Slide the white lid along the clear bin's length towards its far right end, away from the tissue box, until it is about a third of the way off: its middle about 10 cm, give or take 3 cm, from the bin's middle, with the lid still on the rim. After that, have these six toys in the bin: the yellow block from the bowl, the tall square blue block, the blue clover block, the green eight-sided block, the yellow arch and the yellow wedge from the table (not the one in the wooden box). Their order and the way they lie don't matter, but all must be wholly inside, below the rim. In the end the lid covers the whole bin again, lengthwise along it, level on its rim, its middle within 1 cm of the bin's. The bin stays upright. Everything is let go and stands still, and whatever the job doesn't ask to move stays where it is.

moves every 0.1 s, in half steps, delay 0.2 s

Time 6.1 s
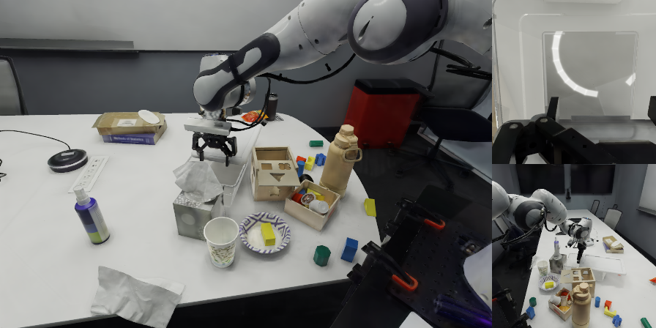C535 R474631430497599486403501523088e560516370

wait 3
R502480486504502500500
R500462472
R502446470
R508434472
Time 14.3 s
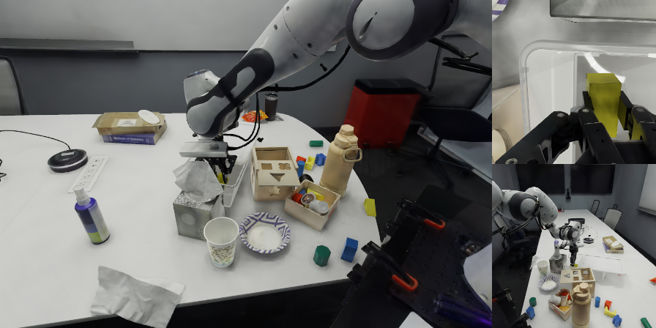C535 R482642420516599495404517521029e554514363

R502536492494504500490
R496516494494504500490
R494502494
R492494496
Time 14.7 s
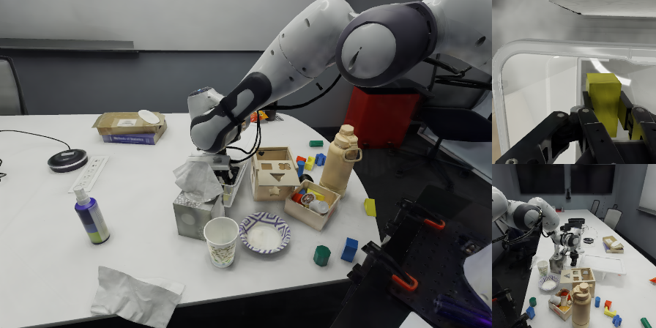C535 R484651419518598494404519521029e554522364

R494490494
R498490492494504500490
R500492492494504500490
R500492492
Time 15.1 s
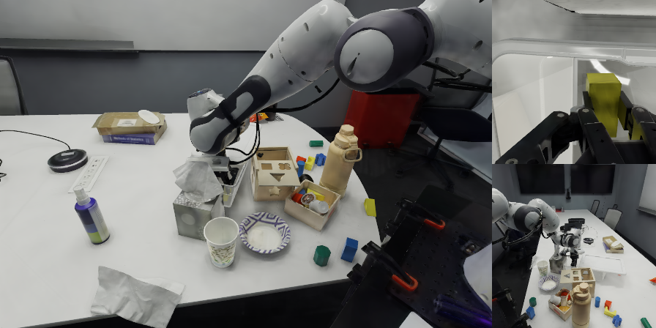C535 R483651420518598494404519522029e554523364

R500494494
R500496496
hold
hold
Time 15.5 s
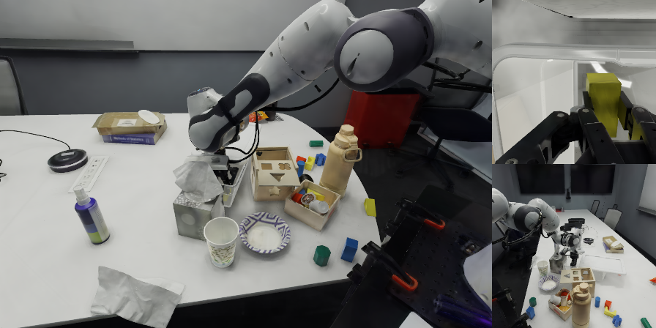C535 R483651419518598492405519523029e554523364

hold
hold
R502498500500498500514
R502498500500498500509
R500476498500498504509
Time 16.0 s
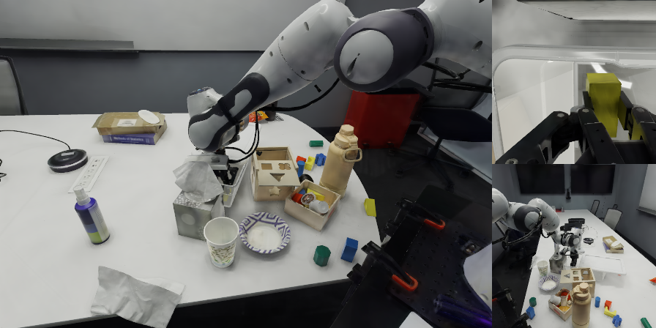C535 R483650419518598492405519523029e554522363

R498456498502498506500
R494428498502498508500
R492408496502498510500
R492388492504500510500
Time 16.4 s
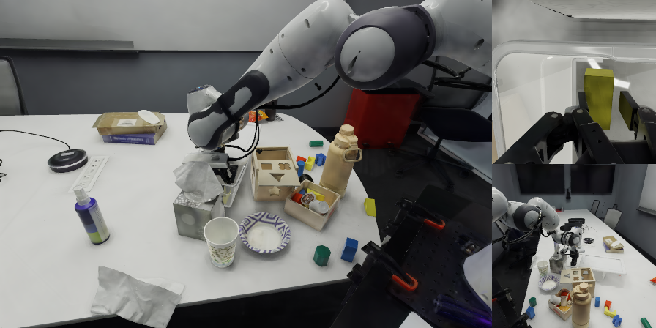C535 R481645420516598493404517522038e554518363

R490378488506502512500
R496386484504502510520
R502396482504504506520
R526414492502508506517
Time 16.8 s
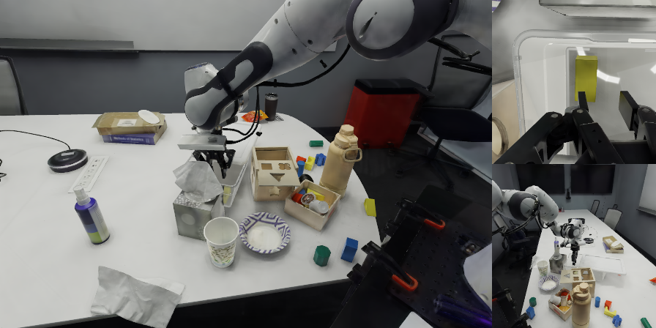C535 R477628421511599495403512522046e556507362

R548428505502514504507
R594442530504524504500
R629448552504532504500
R657460567506540506500
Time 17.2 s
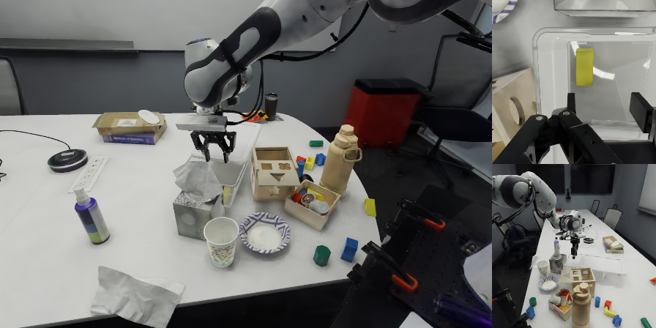C535 R483617425510599497404510528058e560495361

R671466569506544506500
R675476565506544508500
R671484559506544508500
R667494557506544508500
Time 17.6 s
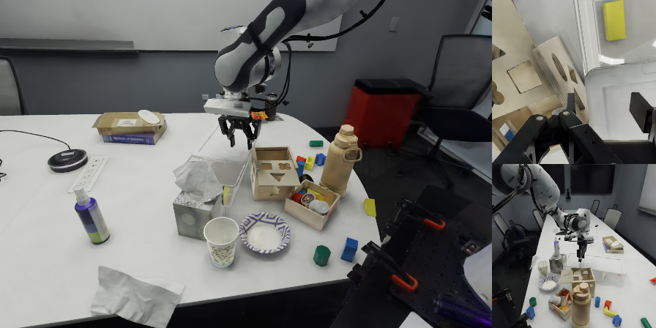C535 R504613438508600497411508544058e568487364

R663500557506544508500
R659514561504544506500
R655526565504542506500
R649540572504540506500
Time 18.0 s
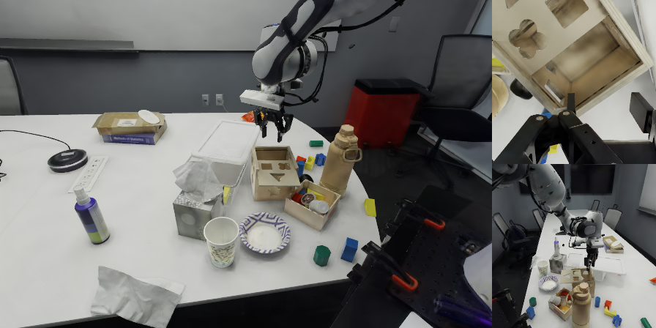C535 R533614451505600498424505564058e578482368

R643550580504540506500
R639562584504538506500
R637572590504538506500
R627580590504534506500
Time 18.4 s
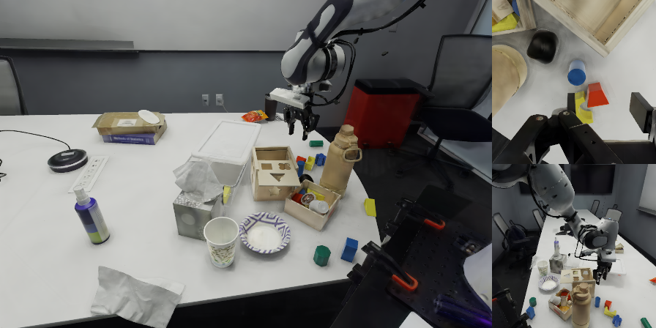C535 R555618461503600497437504578058e585483374

R619584590504532506500
R593586576506526506500
R571584561506522506500
R537574541506514504500
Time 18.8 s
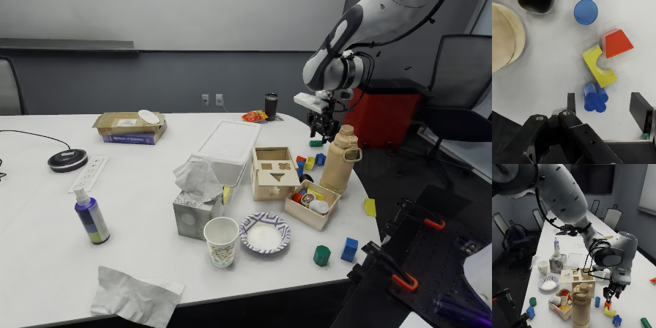C535 R577628472501600497452503588058e591490381

R514564526504508502500
R494544518504504502500
R488528516
R488516516
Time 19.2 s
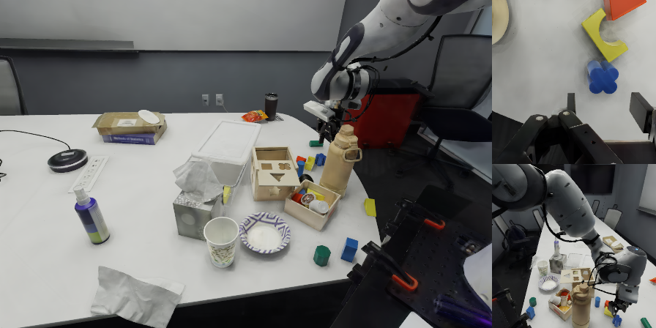C535 R583637476501600497458503591058e594497386

R488510514
R488510512
R490510508
R492512506
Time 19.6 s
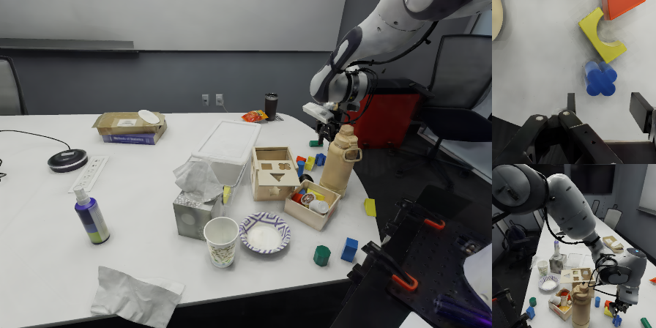C535 R583637477501600498458502591058e593499386

R494510504
R498506504
hold
R502498502
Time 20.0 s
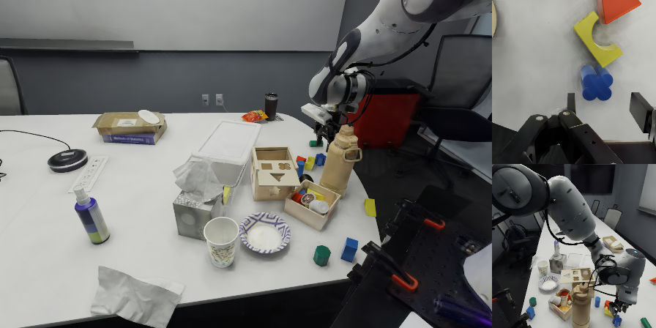C535 R582639477500600499458501591058e593499387

R502496500
hold
hold
hold
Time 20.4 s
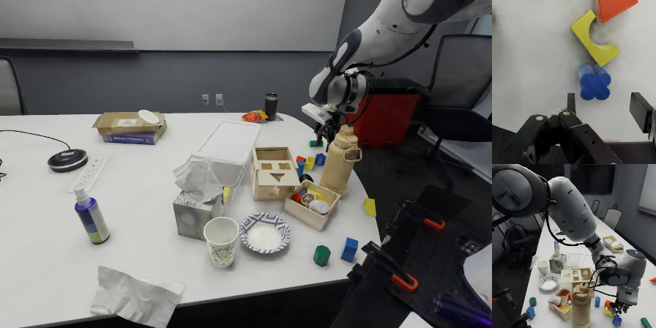C535 R582639478499600499459500591058e594500387

hold
hold
R502498498
R502498498
R502498498
R502498498
R502498498
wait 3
R498526500500502500500
R494552502500506502500
R496568500
R496578502
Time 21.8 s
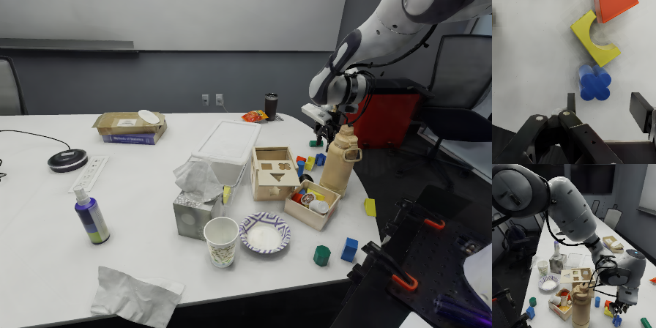C535 R582640477500600499459501591058e594501387

R496570508
R496558512
R494538516
R494522516
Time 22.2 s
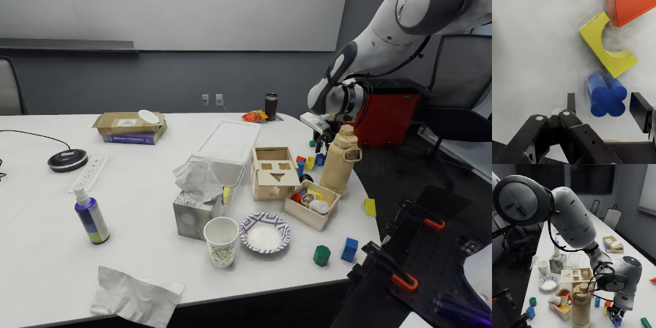C535 R582649475501600498460502592058e593505389

R494514516
R494510514
R494510514502502504460
R494512512502502504460
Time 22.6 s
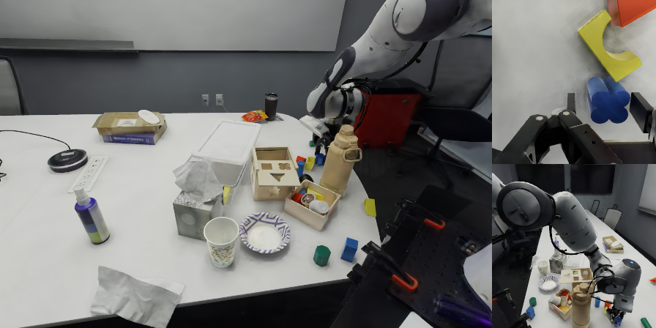C535 R582650476501600499460502592058e593508389

R496512510502502504460
R496510506500500504460
R504482498500498500464
R510456490500498498464
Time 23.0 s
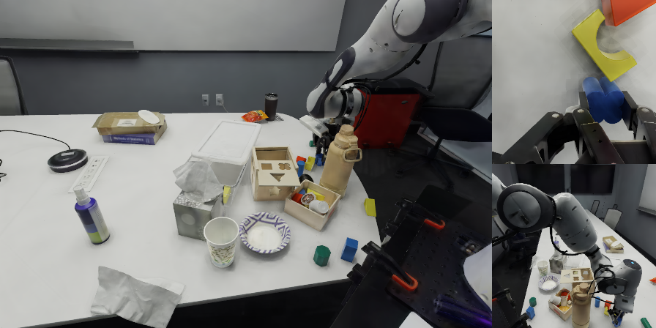C535 R582650477500600499461501592036e594508389

R518430488500494494464
R526404488502492492490
R512390472500488492490
R495386456498484492490
